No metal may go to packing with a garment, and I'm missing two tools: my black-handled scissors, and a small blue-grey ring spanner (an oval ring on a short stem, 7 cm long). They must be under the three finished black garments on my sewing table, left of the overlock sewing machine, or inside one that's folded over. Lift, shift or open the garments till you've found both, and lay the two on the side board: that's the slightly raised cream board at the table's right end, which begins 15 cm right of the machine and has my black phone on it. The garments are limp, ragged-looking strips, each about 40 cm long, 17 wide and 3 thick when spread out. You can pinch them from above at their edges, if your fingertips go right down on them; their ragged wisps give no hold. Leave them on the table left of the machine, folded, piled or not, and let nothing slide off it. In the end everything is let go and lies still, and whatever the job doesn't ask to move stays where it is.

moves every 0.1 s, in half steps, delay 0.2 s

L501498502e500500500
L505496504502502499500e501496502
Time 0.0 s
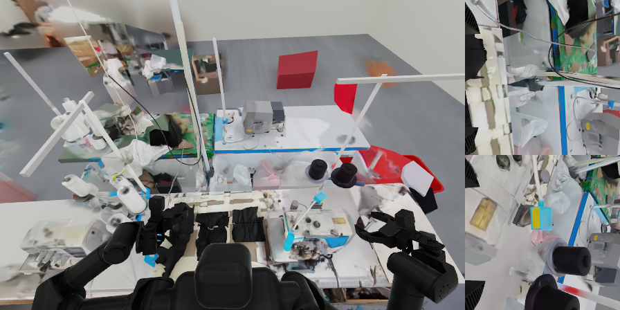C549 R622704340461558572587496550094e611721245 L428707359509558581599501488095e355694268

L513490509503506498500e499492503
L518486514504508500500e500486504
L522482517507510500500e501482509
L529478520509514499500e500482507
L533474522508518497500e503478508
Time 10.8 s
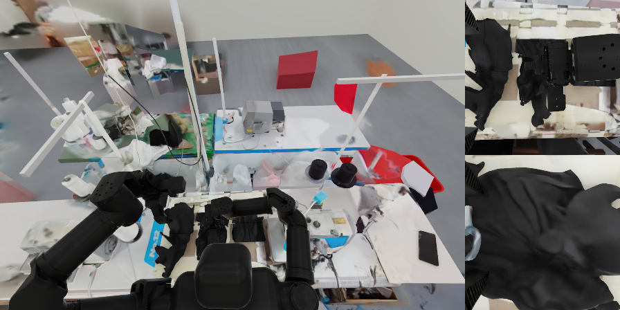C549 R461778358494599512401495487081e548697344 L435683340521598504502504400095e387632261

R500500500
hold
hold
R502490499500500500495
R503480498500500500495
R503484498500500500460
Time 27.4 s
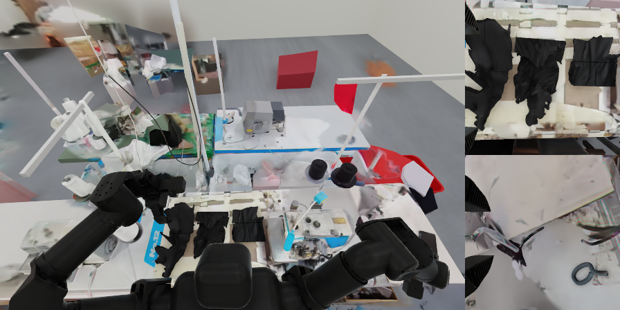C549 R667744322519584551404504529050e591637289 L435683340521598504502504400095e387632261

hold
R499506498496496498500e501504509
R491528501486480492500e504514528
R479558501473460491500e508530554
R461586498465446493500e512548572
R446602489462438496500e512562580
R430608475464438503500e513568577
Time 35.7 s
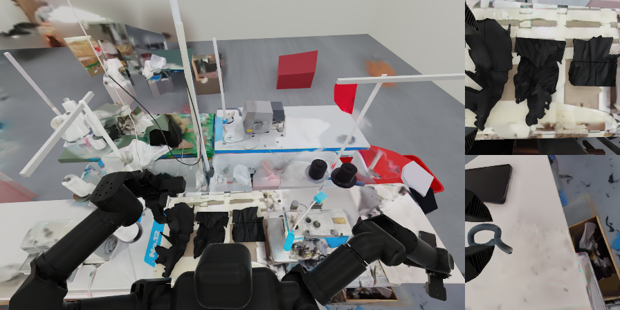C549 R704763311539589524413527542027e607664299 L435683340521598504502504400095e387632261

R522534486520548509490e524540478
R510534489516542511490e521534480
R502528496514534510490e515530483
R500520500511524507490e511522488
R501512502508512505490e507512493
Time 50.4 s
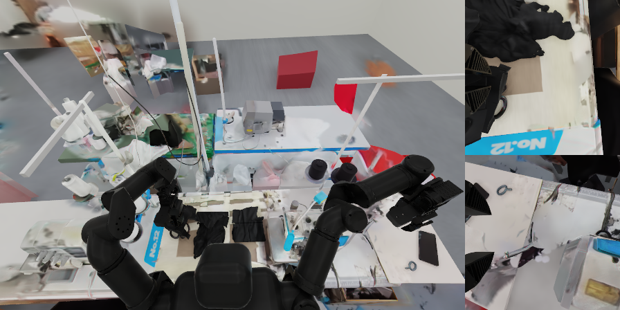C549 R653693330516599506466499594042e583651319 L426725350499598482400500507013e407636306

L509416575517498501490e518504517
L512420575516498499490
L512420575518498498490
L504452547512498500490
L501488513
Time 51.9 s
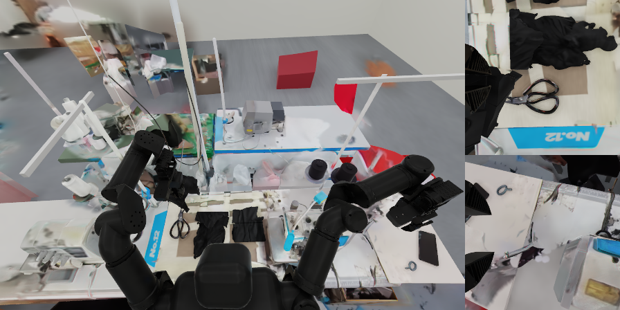C549 R653693330516599506466499594042e583651319 L429704369500600497400500505013e411637310

hold
hold
hold
hold
hold
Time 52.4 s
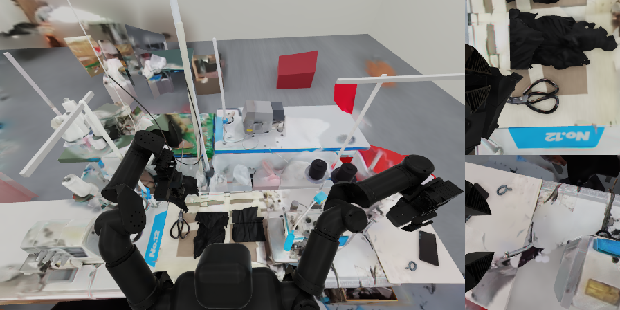C549 R653693330516599506466499594042e583651319 L429704369500600497400500505013e411637310

hold
hold
hold
hold
hold
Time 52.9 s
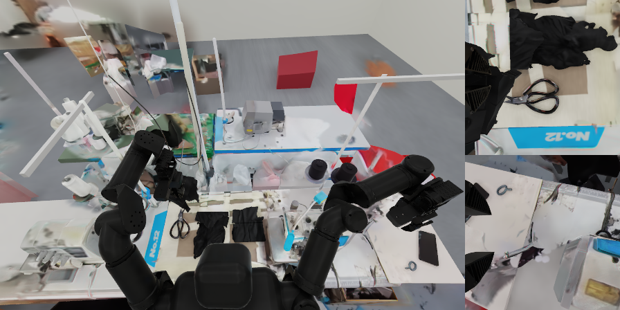C549 R653693330516599506466499594042e583651319 L429704369500600497400500505013e411637310

hold
hold
hold
hold
hold
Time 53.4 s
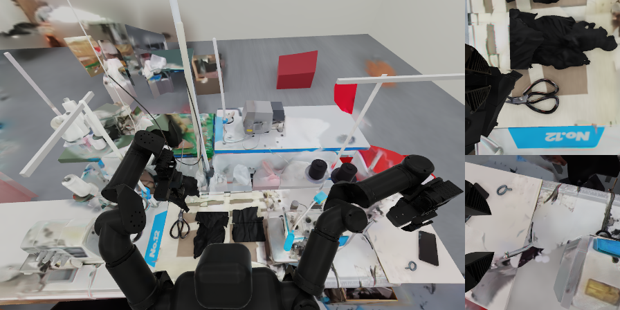C549 R653693330516599506466499594042e583651319 L429704369500600497400500505012e411637310

hold
hold
hold
hold
hold
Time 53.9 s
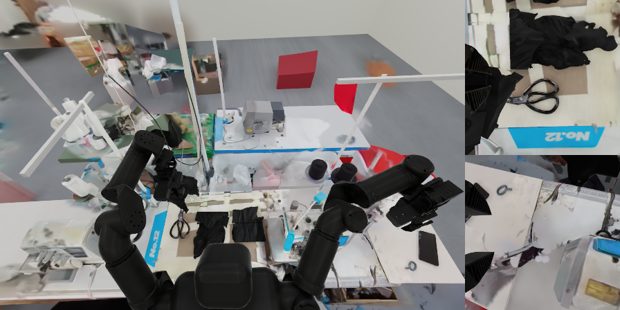C549 R653693330516599506466499594042e583651319 L429704369500600497400500505012e411637310

hold
hold
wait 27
L506504499e503500501
L522516493496498498490e503500501
L545532486492498495490e501500502
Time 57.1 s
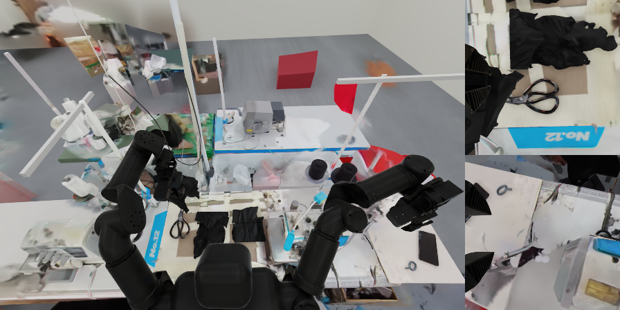C549 R653693330516599506466499594042e583651319 L430705369500600497400500505012e411637310

L566548473489498493490e501502502
L581560456485498491490e500500500
L589568439483498492490e497500499
L593570423480498494490e497500499
L589568409479498497490e500500500
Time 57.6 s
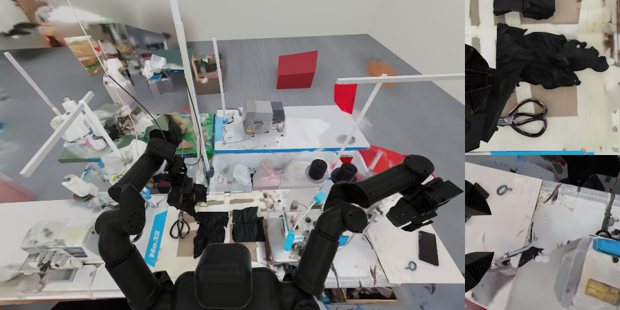C549 R653693330516599506466499594042e583651319 L448718360506599487400506501012e411637310

L577568397478498499490e499500498
L565562389479500501490e497500499
L552554387482500504490e497500499
L537546394484500508490e499500498
L524536407486502508490e500500500
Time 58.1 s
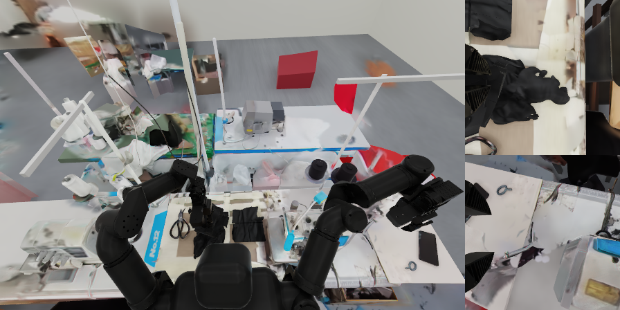C549 R653693330516599506466499594042e583651319 L464733337505596473400505497012e411637309

L514526428490502506490e498500501
L507516455494502501490e498500501
L503508479e500500500
L501502494
hold
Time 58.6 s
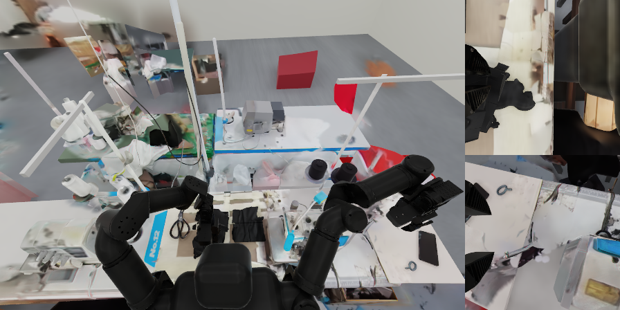C549 R653693330516599506466499594042e583651319 L467739323501594466400501498012e410637309

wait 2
L501504502
L503506505
L503508508
L503508508e489516516
L504508507e486520516
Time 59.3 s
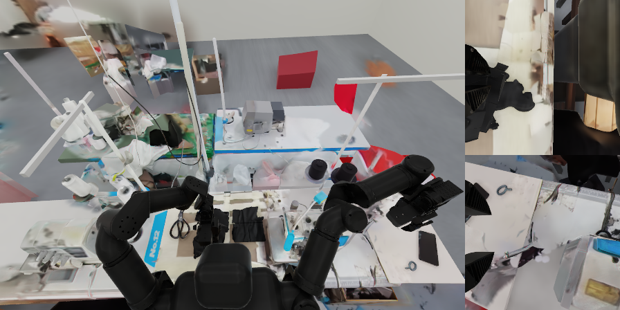C549 R653693330516599506466499594042e583651319 L467739323501594466400501498012e410638310

L506508506
L503508505
L503508508
L503508508
L504508507e492518514
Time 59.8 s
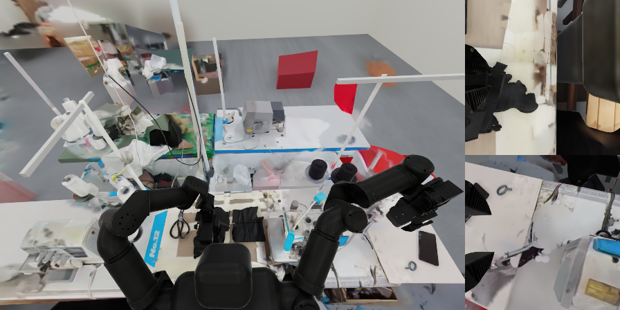C549 R653693330516599506466499594042e583651319 L468741325501594466400501498012e409640313

L504508507e489520516
L504508507
L504508507
L504508507
L504510507
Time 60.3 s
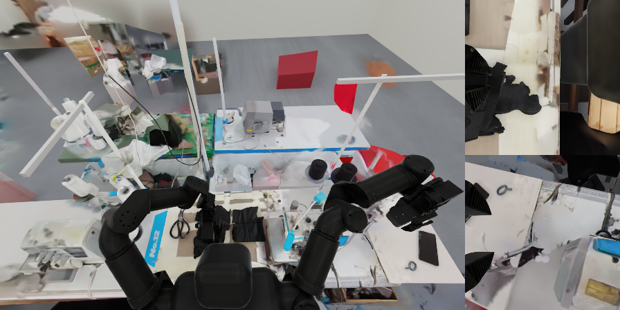C549 R653693330516599506466499594042e583651319 L468743327501594466400501498012e408643315

L503510508
L501510506e494516513
L503510505e491518513
L503510505
L504508507
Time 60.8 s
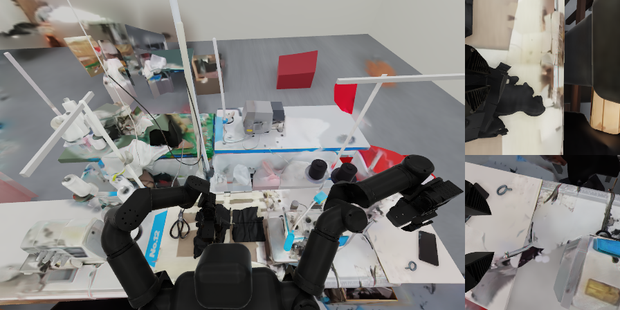C549 R653693330516599506466499594042e583651319 L469745328501594466400501498012e408645317

L503508508
L501510506
L503510505
L503510505
L503510505501500502490e494514509
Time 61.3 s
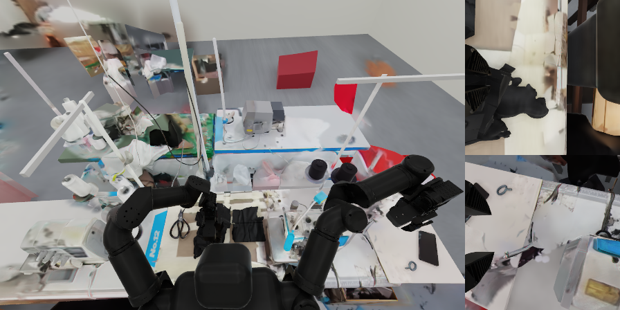C549 R653693330516599506466499594042e583651319 L470747330501594466400501498012e407648319

L501512506e492516510
L502512503
L501510502
L500512504503500501490
L500514504
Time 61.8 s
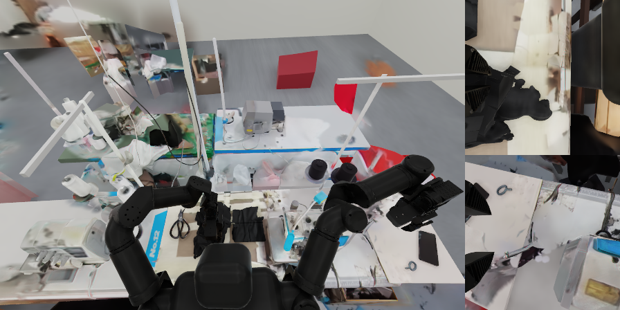C549 R653693330516599506466499594042e583651319 L470748331501594466400501498012e407650321

L498514501
L498516501
L498516504e494516509
L500500500500500500490
L500500500
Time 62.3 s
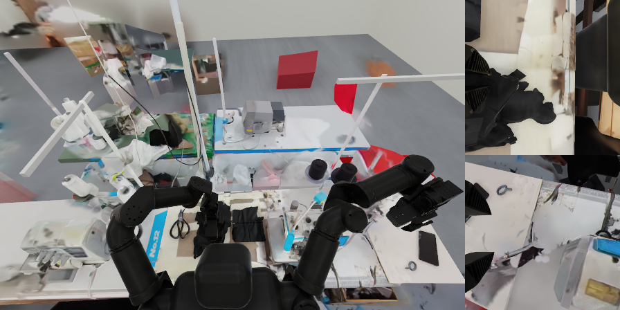C549 R653693330516599506466499594042e583651319 L471750333501595468400501498012e407651321

hold
L500504500
hold
hold
L499504498
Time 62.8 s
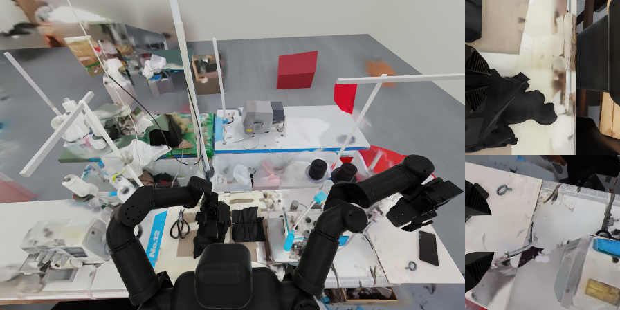C549 R653693330516599506466499594042e583651319 L471750333502595468400501498012e407652322

L499504498
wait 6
L499502503
L500504507
L499504510
L499504510
L502502511
L502502511
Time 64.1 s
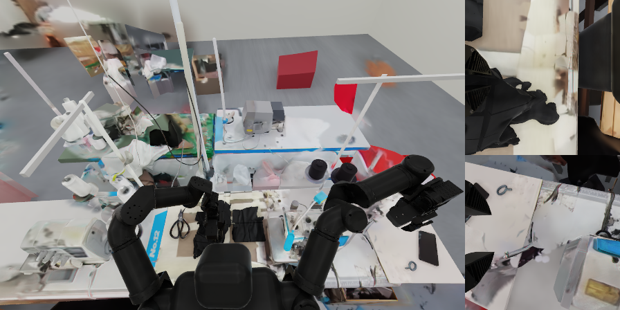C549 R653693330516599506466499594042e583651319 L471752334501595468400501498012e407653323

L502502511
L503500508
L503500508e493514507
L503502508e493516507
L504502510
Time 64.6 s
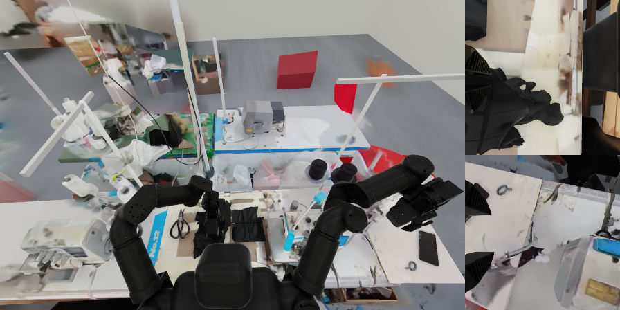C549 R653693330516599506466499594042e583651319 L471753336500595468400500498012e408654324

L505502511
L503502512
L504502510
L504500510
L503500508
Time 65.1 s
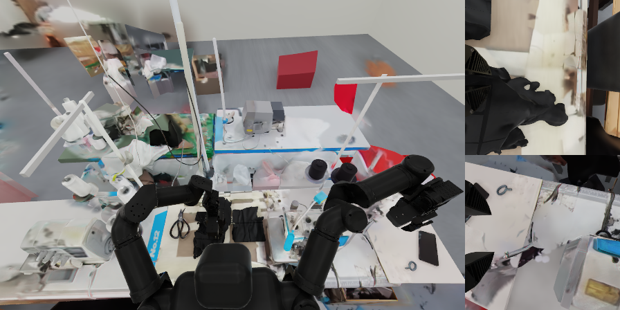C549 R653693330516599506466499594042e583651319 L471754338501595468400500498011e407657326

L503500508
L504502507
L505504508
L505504508e494516506
L505504508e493518507
